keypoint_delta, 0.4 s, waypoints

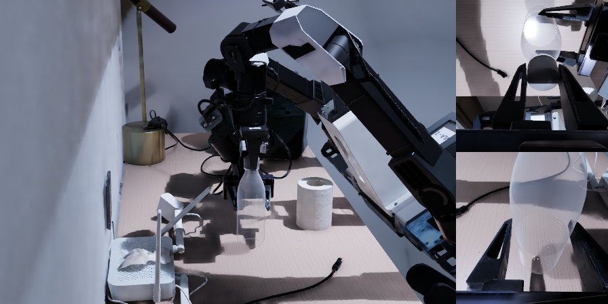R 47 542 1315, 6 20 -98, -100 0 -6, 57. L 48 441 1305, 1 100 0, -9 0 100, 30. Camera 632, 0 31 95, 100 0 0

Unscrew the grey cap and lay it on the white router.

R500500500461499498541499503 L500497500486500461511500540
